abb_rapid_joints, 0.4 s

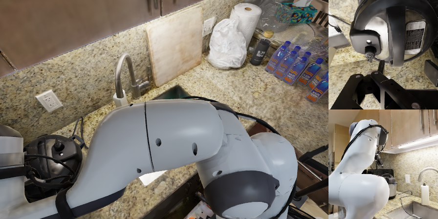R joints 27 19 29 -77 -34 101 79, 528 462 365, 40 -15 -90, 34 94 -1, 60. Camera 102 296 889, 44 -40 -80, -67 -74 0
MoveAbsJ [26.7,19.1,28.6,-77.4,-34.3,101.0,79.3], vmax, fine, tool0;
g_MoveTo 60.0;

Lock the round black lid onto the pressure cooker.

MoveAbsJ [26.0,18.3,28.7,-78.1,-33.8,101.7,78.4], vmax, fine, tool0;
g_MoveTo 60.3;
